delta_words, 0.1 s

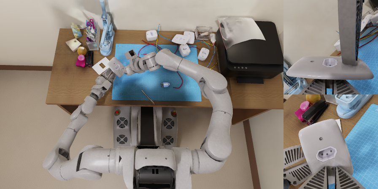R -108 1133 570, -52 82 25, 74 29 60, 13. L -156 1156 603, 45 16 88, 68 57 -46, 12. Camera 1252, 2 94 34, 100 -2 0

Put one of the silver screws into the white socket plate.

R right 16 up 20 near 13 tipaway 2 ccw 1 tipleft 1 open 1 L right 0 tipaway 0 close 12
